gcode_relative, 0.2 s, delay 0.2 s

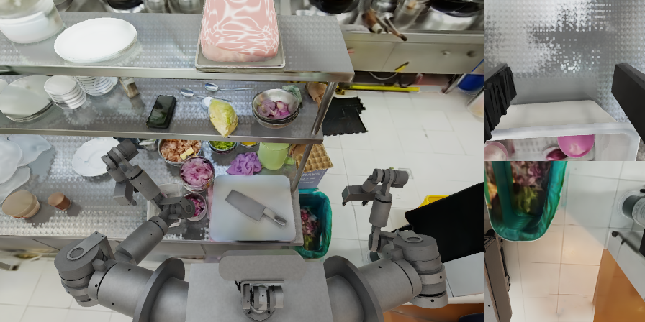R 415 -545 -23, 1 -5 -100, 1 -100 5, 96. L 408 536 95, -2 1 -100, 99 10 -2, 61. Camera -102 37 1184, 55 -1 -84, -1 -100 0

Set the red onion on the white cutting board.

T2 G91 G1 X2.1 Y-11.1 Z1.7 A2.0 B-2.1 C11.6 S58.6
